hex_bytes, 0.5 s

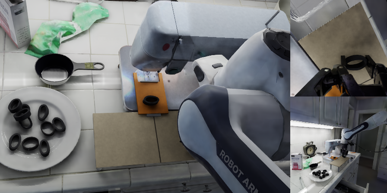R 256 607 223, -2 100 -3, -38 -3 -92, 38. Camera 709, 22 87 44, 97 -25 0

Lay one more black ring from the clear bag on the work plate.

80080384C800800800F13
